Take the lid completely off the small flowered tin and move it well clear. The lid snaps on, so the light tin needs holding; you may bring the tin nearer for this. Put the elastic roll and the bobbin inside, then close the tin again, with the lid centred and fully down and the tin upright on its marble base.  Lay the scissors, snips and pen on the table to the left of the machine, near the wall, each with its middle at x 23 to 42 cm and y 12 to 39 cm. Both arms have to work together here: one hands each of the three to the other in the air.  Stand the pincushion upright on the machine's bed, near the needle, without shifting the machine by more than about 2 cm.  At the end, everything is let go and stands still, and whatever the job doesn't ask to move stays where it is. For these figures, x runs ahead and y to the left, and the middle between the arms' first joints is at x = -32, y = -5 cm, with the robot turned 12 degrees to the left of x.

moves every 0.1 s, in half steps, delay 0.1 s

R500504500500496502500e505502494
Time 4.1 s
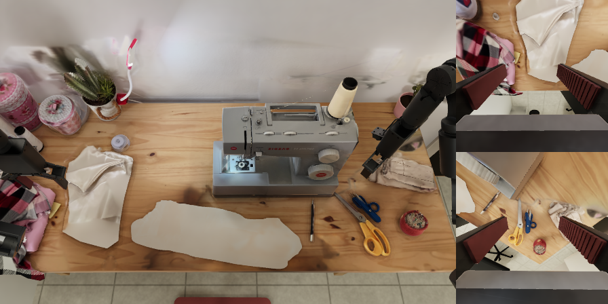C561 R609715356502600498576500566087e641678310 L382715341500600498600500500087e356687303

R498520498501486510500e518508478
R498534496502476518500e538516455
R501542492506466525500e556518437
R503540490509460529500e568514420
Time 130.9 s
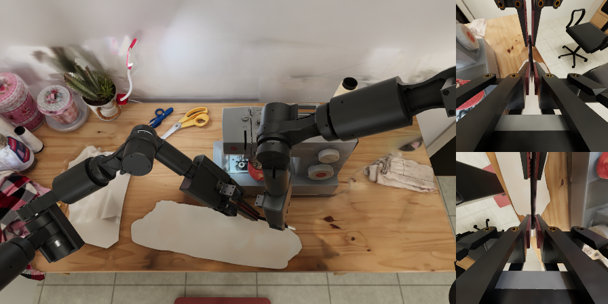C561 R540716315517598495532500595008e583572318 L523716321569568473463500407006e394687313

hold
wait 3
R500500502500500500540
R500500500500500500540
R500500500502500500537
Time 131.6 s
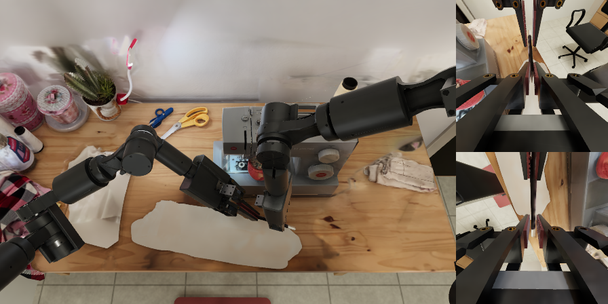C561 R540716315517598495532500595023e583572318 L523716321569568473464500407006e394687313

R500500500500500500517
hold
hold
hold
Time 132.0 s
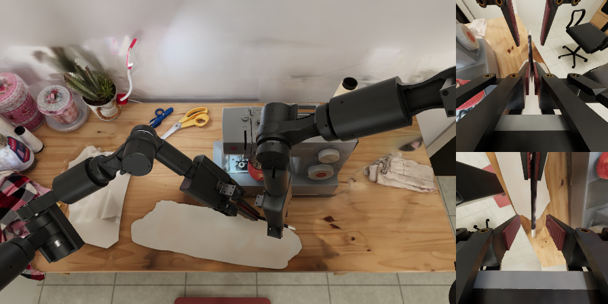C561 R540716315517598495532500595049e583571317 L523716321569568473464500407006e394687313

hold
R502488500
R502474500
R514456503
R526442504
R524452504
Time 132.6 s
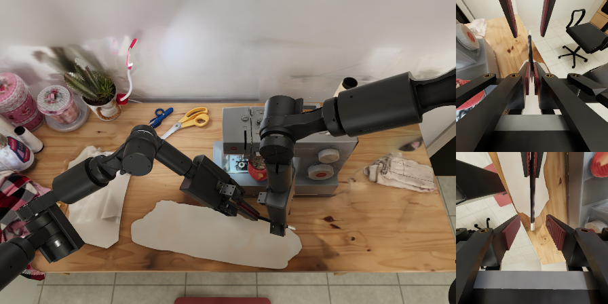C561 R543709315517598494532500595049e587568316 L523716321569568473464500407006e394687313

R516470505
R510486503
R502496500
R500500500
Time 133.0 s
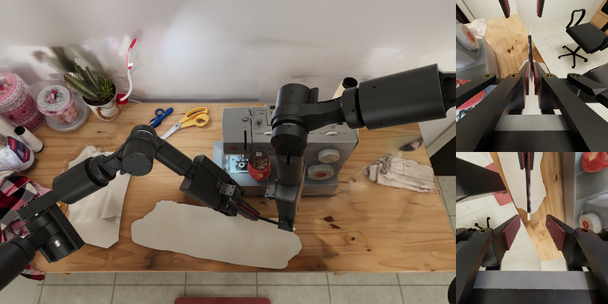C561 R545705316517598494532500595049e592566314 L523716321569568473464500407006e392688313

hold
L475508536498488502495e478506494
L403528620496460504495e422522471
L306550703497430506495e361532441
L225560732501416512495e333524418
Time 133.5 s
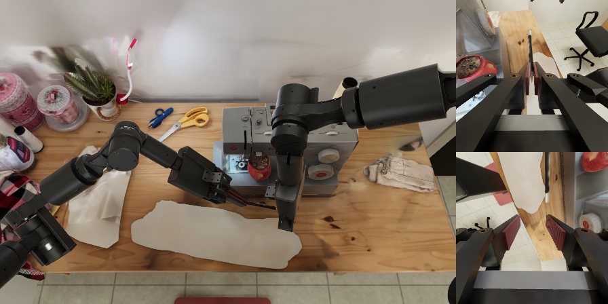C561 R545705316517598494532500595049e592566314 L503721344572569491490498401006e381690308

L317538634501450510495e398508448
L326528598503458510495e414498450
L340518584503462508495e426496453
L399514549501478508495e456496472
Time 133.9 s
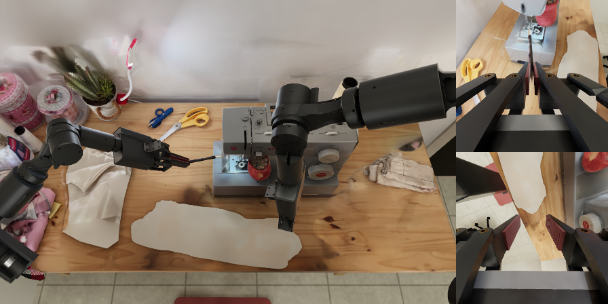C561 R545705316517598494532500595049e592566314 L462728371564574519528501404006e361692297

L479504506
hold
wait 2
L501508510500496500495e502504496
L507530535500482498495e511510491
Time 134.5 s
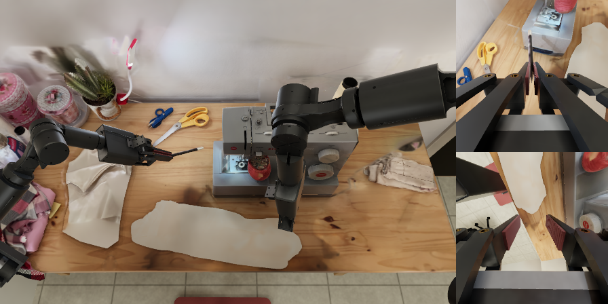C561 R545705316517598494532500595049e592566314 L460729373563575521531501405006e358692294

L512558561498468496495e520518484
L517576572500462496495e528522480
L523584572502460496495e534526477
L526578563507466495495e536526475
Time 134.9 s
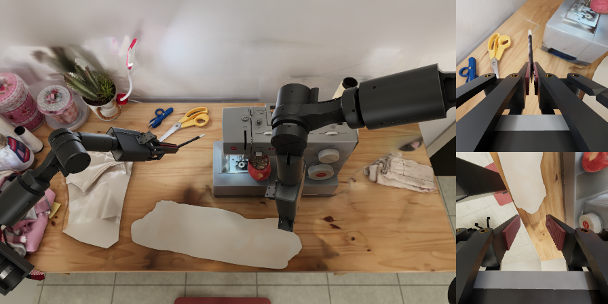C561 R545705316517598494532500595049e592566314 L463742388558572538556499417006e362696291

L532566547509472493495e535524473
L530550527507480495495e528518478
L521530510504492496495e517510488
L510512503e507504495
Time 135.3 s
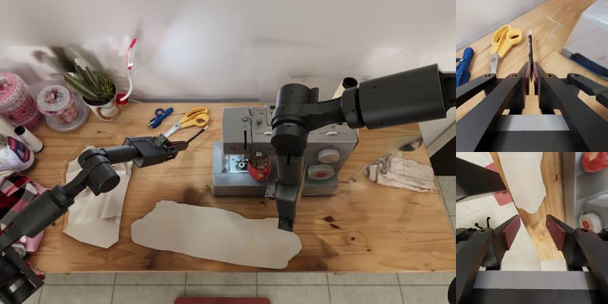C561 R545705316517598494532500595049e592566314 L469752395554568549567500426006e368699288

L502504500
hold
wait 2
L500512500
L500524500
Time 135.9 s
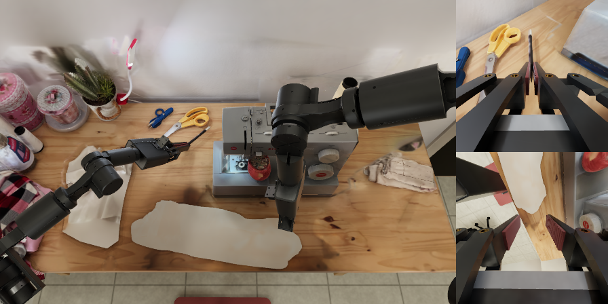C561 R545705316517598494532500595049e592566314 L469753395555567550568500426006e368700287

L500518500
L500506500500500500540
L500502500500500500540
L498500498500500500534
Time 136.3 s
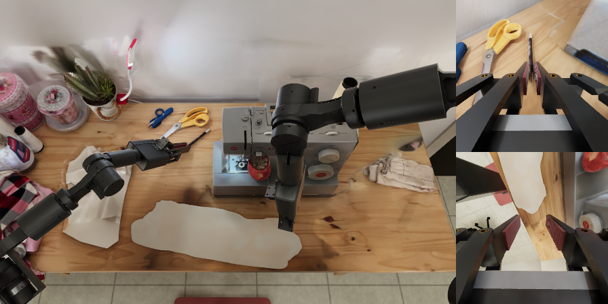C561 R545705316517598494532500595049e592566314 L469756395554567550568499427031e369700287

L500500498500500500514
hold
hold
hold
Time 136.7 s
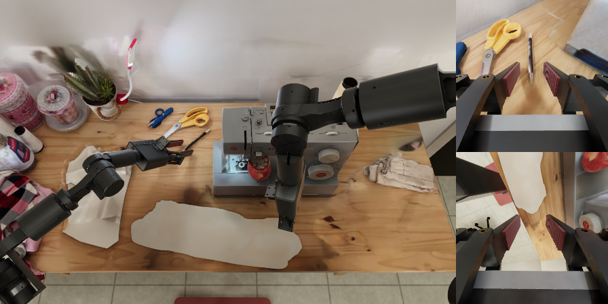C561 R545705316517598494532500595049e592566314 L469756395554568550568499427045e368700286

hold
L494486495
L489470491
L476444478
L465424469
L457416464
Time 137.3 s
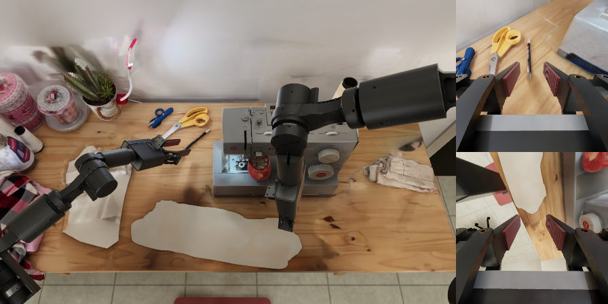C561 R545705316517598494532500595049e592566314 L465745391555567550567500426045e364699285

L455418462
L466440473
L479462484
L491484493
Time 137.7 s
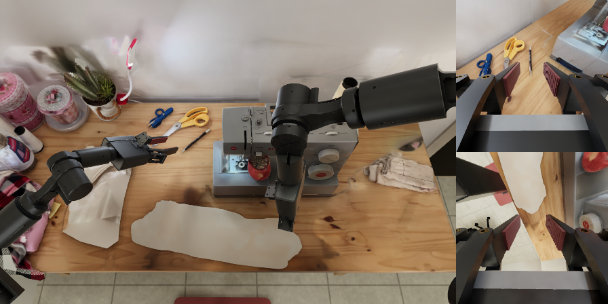C561 R545705316517598494532500595049e592566314 L458732385555567550567500426045e357697283

L496496498
hold
hold
hold
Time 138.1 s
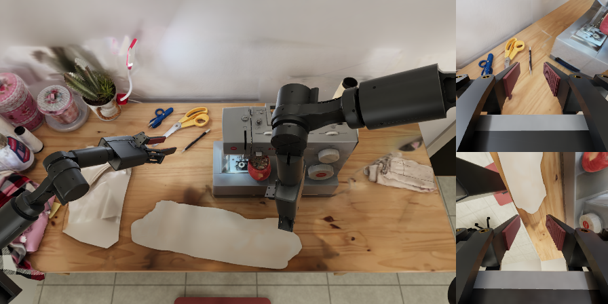C561 R545705316517598494532500595049e592566314 L458732384555567550567500426045e357697283

hold
hold
hold
hold
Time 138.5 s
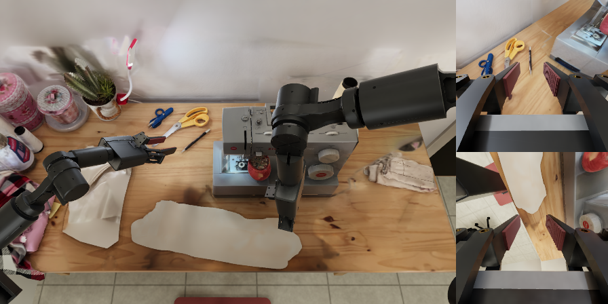C561 R545705316517598494532500595049e592566314 L458732384555567550567500426045e357697283

hold
hold
hold
hold
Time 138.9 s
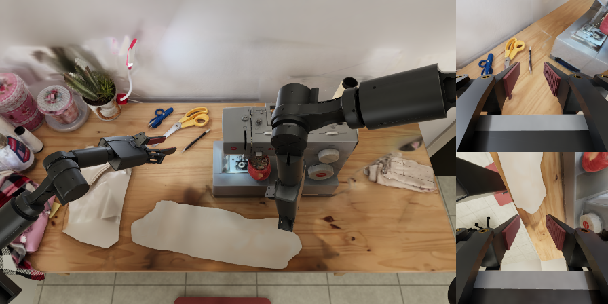C561 R545705316517598494532500595049e592566314 L458732384555567550567500426045e357697283

hold
hold
hold
hold
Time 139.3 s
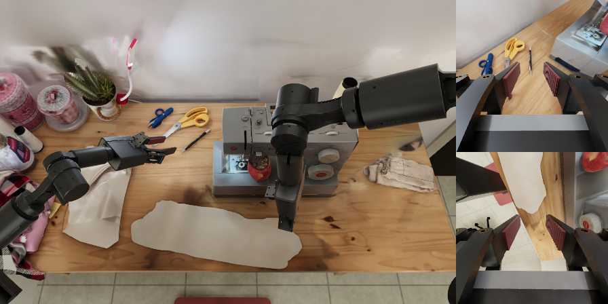C561 R545705316517598494532500595049e592566314 L458732384555567550567500426045e357697283

done
